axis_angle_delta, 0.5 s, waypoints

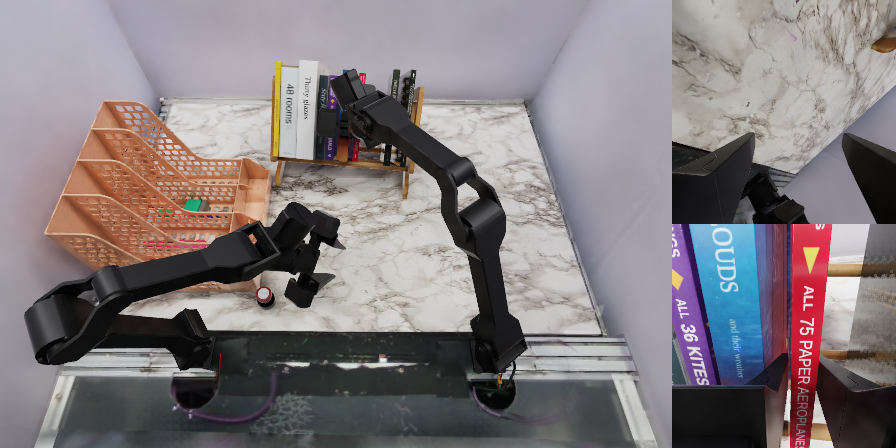R 498 -28 170, 68 4 -73, -2 -100 -7, 13. L 165 17 121, 25 -67 -70, 75 -32 58, 60. Camera -169 17 853, 50 0 -87, 1 -100 1

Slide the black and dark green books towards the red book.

right position: 0.0 0.2 0.0; rotation: 0.22 -0.96 -0.18 0.2; gripper: 2.8
left position: 0.0 0.0 0.0
